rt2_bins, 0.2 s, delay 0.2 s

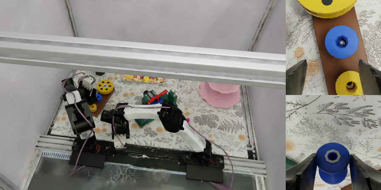R 109 159 55, 8 7 -99, -23 97 5, 39. L 278 357 103, 73 -39 -57, -48 -88 -2, 61. Camera -585 -59 1262, 62 8 -78, 13 -99 0

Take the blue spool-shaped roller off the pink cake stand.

0 127 127 124 127 129 128 255 132 125 123 128 128 128 72
